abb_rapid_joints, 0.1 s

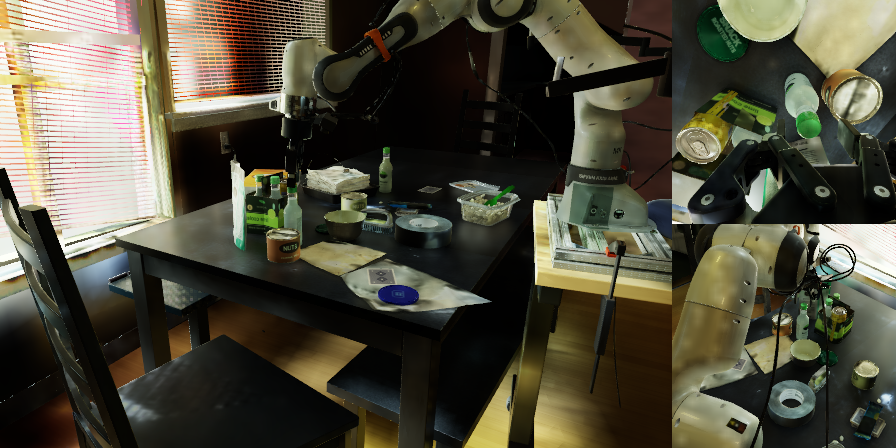R joints 15 44 2 -81 -4 130 5, 719 216 177, 8 2 -100, -27 96 0, 56. Camera 200 1341 478, 32 -89 -32, -94 -34 0
MoveAbsJ [14.9,44.3,2.5,-81.0,-3.5,130.1,4.6], vmax, fine, tool0;
g_MoveTo 55.9;

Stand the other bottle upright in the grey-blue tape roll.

MoveAbsJ [14.8,46.6,2.4,-79.5,-3.5,131.0,4.4], vmax, fine, tool0;
g_MoveTo 56.0;
